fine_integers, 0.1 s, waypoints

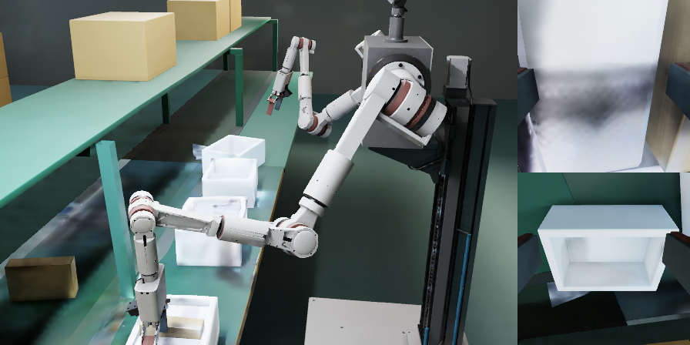R 480 -701 278, 29 -10 -95, 28 96 -1, 78. L 562 697 108, 1 -16 -99, 7 -99 16, 78. Base. Camera 213 1669 872, 13 -93 -34, -99 -14 0
48017,-70089,27787,4021,28018,-804,7789,56231,69725,10798,29813,1021,119,7820,0,0,0

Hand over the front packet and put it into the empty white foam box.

48046,-70018,27776,3934,27998,-809,7789,56289,69904,10704,29848,997,165,7790,-2,0,-7
